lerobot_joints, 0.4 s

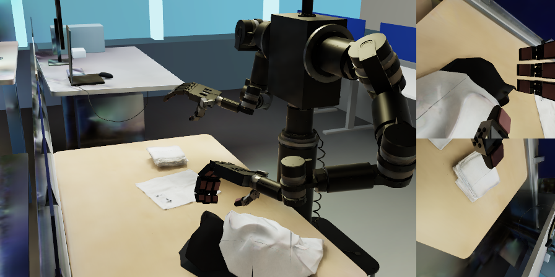R joints 95 -78 -132 -109 -90 86 64, 351 -474 256, 93 2 -37, 1 -100 -1, 117, tips -37 84 167, 68 210 227, 65 238 202, 65 257 170. L joints 35 37 152 76 16 49 117, 482 359 197, -37 -69 -63, -91 41 9, 68, tips -24 -97 159, -17 -167 177, -22 -191 154, -22 -209 125. Camera 1034 1673 948, -32 -88 -34, -94 34 0
{"right_j1.pos": 94.6, "right_j2.pos": -77.9, "right_j3.pos": -132.1, "right_j4.pos": -109.4, "right_j5.pos": -90.5, "right_j6.pos": 86.0, "right_j7.pos": 63.7, "right_grip.pos": 100, "right_thumb_x.pos": -37.3, "right_thumb_y.pos": 84.4, "right_thumb_z.pos": 166.9, "right_index_x.pos": 68.2, "right_index_y.pos": 210.3, "right_index_z.pos": 226.9, "right_middle_x.pos": 65.0, "right_middle_y.pos": 238.0, "right_middle_z.pos": 202.1, "right_ring_x.pos": 64.9, "right_ring_y.pos": 257.3, "right_ring_z.pos": 169.8, "left_j1.pos": 34.9, "left_j2.pos": 37.1, "left_j3.pos": 152.0, "left_j4.pos": 76.2, "left_j5.pos": 15.5, "left_j6.pos": 48.7, "left_j7.pos": 117.4, "left_grip.pos": 56, "left_thumb_x.pos": -24.2, "left_thumb_y.pos": -97.3, "left_thumb_z.pos": 158.7, "left_index_x.pos": -17.2, "left_index_y.pos": -167.0, "left_index_z.pos": 177.4, "left_middle_x.pos": -22.4, "left_middle_y.pos": -190.7, "left_middle_z.pos": 153.8, "left_ring_x.pos": -21.7, "left_ring_y.pos": -208.7, "left_ring_z.pos": 124.9}

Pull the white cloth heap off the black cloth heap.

{"right_j1.pos": 94.6, "right_j2.pos": -77.9, "right_j3.pos": -132.1, "right_j4.pos": -109.4, "right_j5.pos": -90.5, "right_j6.pos": 86.0, "right_j7.pos": 63.7, "right_grip.pos": 100, "right_thumb_x.pos": -37.4, "right_thumb_y.pos": 84.4, "right_thumb_z.pos": 166.9, "right_index_x.pos": 67.9, "right_index_y.pos": 210.3, "right_index_z.pos": 226.8, "right_middle_x.pos": 64.8, "right_middle_y.pos": 238.0, "right_middle_z.pos": 202.1, "right_ring_x.pos": 64.7, "right_ring_y.pos": 257.2, "right_ring_z.pos": 169.8, "left_j1.pos": 24.1, "left_j2.pos": 38.5, "left_j3.pos": 156.6, "left_j4.pos": 88.4, "left_j5.pos": 38.6, "left_j6.pos": 53.2, "left_j7.pos": 101.3, "left_grip.pos": 56, "left_thumb_x.pos": -23.8, "left_thumb_y.pos": -97.5, "left_thumb_z.pos": 158.6, "left_index_x.pos": -16.6, "left_index_y.pos": -167.6, "left_index_z.pos": 177.9, "left_middle_x.pos": -22.1, "left_middle_y.pos": -191.0, "left_middle_z.pos": 154.0, "left_ring_x.pos": -21.8, "left_ring_y.pos": -208.5, "left_ring_z.pos": 124.8}
